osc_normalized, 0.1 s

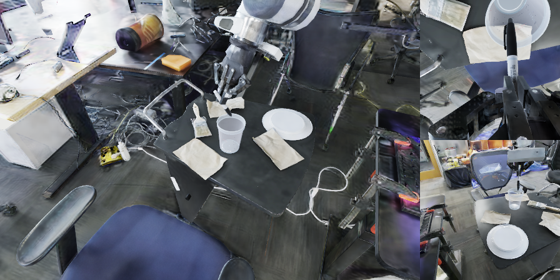R 649 73 208, 20 34 -92, -89 45 -3, 11. Camera 428 591 586, 32 -64 -69, -90 -44 -1

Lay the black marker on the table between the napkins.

[0.000, 0.000, 0.000, 0.004, 0.001, 0.002, 1.00]
